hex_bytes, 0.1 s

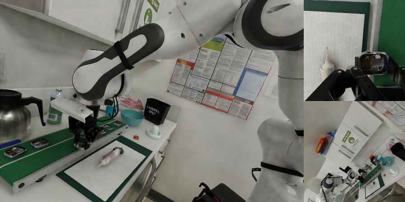R -168 355 504, 2 100 0, -94 2 35, 46. Camera 432, 7 23 97, 96 -29 0

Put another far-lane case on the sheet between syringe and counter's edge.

80D6DA8447FB7F8815F04
